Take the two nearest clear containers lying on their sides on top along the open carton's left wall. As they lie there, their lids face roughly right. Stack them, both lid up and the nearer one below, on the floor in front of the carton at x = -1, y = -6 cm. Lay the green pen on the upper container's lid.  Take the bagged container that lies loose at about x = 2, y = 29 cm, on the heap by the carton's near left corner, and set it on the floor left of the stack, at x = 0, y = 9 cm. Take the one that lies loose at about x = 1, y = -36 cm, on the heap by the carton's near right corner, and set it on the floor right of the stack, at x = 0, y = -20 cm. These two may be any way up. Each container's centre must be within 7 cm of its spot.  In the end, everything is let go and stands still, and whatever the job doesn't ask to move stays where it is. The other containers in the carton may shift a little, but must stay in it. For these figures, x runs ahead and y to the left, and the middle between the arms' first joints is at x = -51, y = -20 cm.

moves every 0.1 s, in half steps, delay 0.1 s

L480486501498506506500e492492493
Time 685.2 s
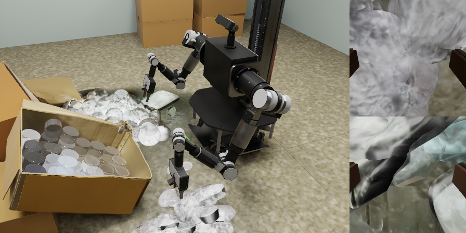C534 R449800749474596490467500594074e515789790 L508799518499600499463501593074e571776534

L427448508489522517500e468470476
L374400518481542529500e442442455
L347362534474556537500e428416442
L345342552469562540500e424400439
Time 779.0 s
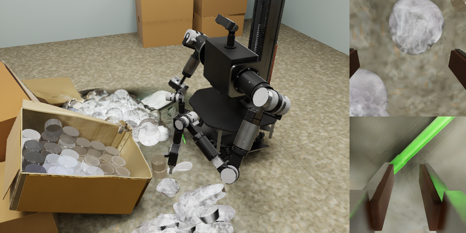C534 R517842696501600500442500419028e522794776 L499793555486599502517500599073e568764515

R508502520500500500532
R507502517500500500514
R503510510500500500508
R501516503500500500507
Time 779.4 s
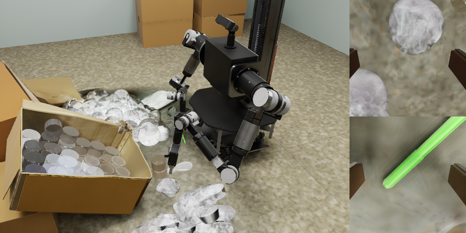C534 R518843700500600500442500419069e523794779 L499793555486599502517500599073e568764515

R502510501
R500510500
R500512500
R502510501
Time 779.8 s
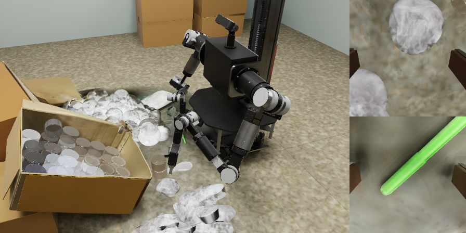C534 R518845700500600500442500419073e523794780 L499793555486599502517500599073e568764515

R500506500500500500495
R499502502500500500495
R499500502500500500489
R500500500500500500489
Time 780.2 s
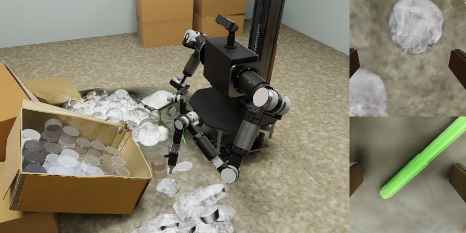C534 R518846700500600500442500419067e524794781 L499793555486599502517500599073e568764515

R500500500500500500489
R500500500500500500489
R500500500500500500489
R500500500500500500489
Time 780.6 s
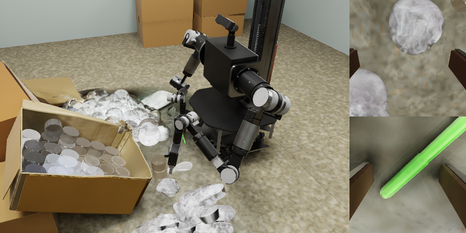C534 R518846700500600500442500419050e524794781 L499793555486599502517500599073e568764515

R500500500500500500489
R500500500500500500489
R500500500500500500489
R500500500500500500489
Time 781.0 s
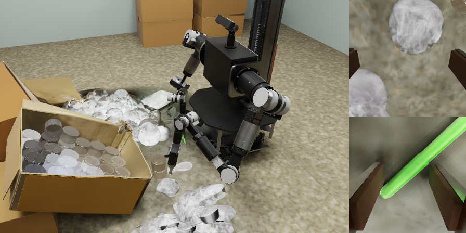C534 R518846700500600500442500419034e524794781 L499793555486599502517500599073e568764515

R500500500500500500489
R500500500500500500489
R500500500500500500489
R500500500500500500490
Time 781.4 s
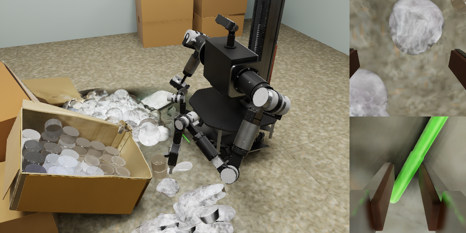C534 R518846700500600500442500419017e524794781 L499793555486599502517500599073e568764515

R500500500500500500492
R500500500500500500494
R500500500500500500495
R500500500500500500495
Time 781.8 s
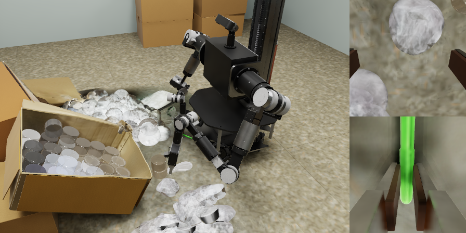C534 R518846700500600500442500419009e524794781 L499793555486599502517500599073e568764515

R500500500500500500495
R501492498500500500505
R501484498
R497476497
R496470494
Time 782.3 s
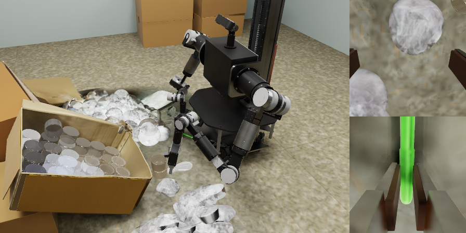C534 R518844700500600500442500419009e523794780 L499793555486599502517500599073e568764515

R498482495
R499496497
hold
hold
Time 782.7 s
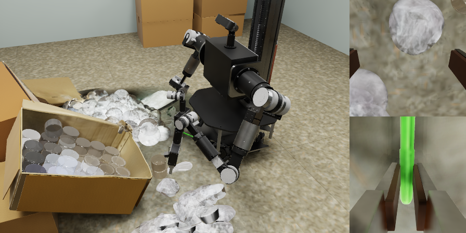C534 R518841699500600500442500419009e522794778 L499793555486599502517500599073e568764515

R495496490
R490492481
R494494487
hold
hold
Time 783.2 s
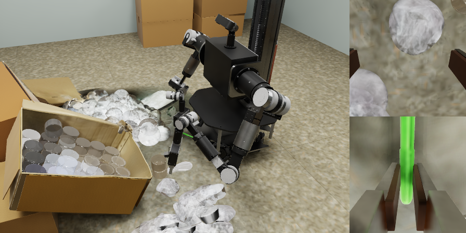C534 R516840697500600500441500419009e521793775 L499793555486599502517500599073e568764515

hold
R493498491501502498500
R485494482
R485492477499502497500
R485492477
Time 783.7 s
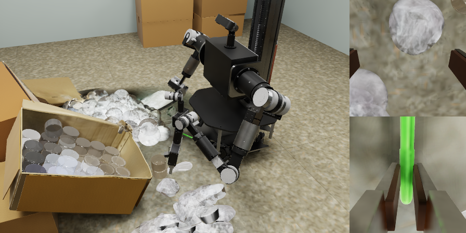C534 R514839694501600500440501420009e520793772 L499793555486599502517500599073e568764515

R484492479499502497500
R485492477
R486494480499502497500
R487468483497506484500
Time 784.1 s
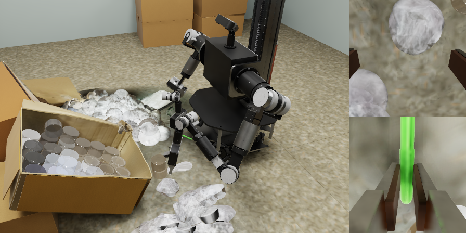C534 R511837689503600499439501421009e517792767 L499793555486599502517500599073e568764515

R486442484498512471500
R485418488503510475500
R490402492509508482500
R484400479508510490500
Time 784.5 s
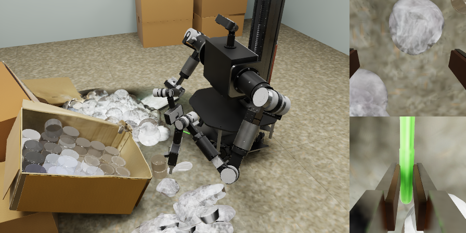C534 R509823687521598500435514425009e512789758 L499793555486599502517500599073e568764515

R476404468508512496500
R468414452504516506500
R464422440501518515500
R462422440503518516500
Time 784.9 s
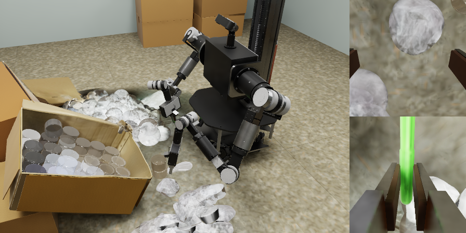C534 R503803680520598503427517434009e504781741 L499793555486599502517500599073e568764515

R462422440503518516500
R462422440503518516500
R462422440503518516500
R479456465501508509500e471458468
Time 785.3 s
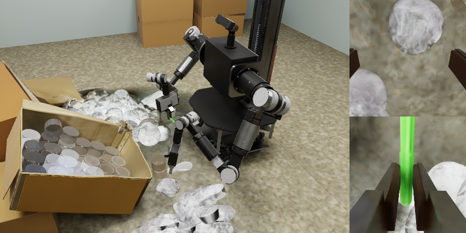C534 R495786667509600504417509446009e498770726 L499793555486599502517500599073e568764515

R496490492e484488498
hold
hold
hold
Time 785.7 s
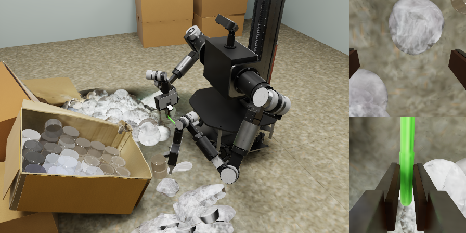C534 R493783664506600504415508447009e495765722 L499793555486599502517500599073e568764515

R499502496498502499500e500500500
R498506482498508499500e499498497
R498512465497516497500e499492491
R499518449496524494500e498488487
R502522437496530492500e498484482
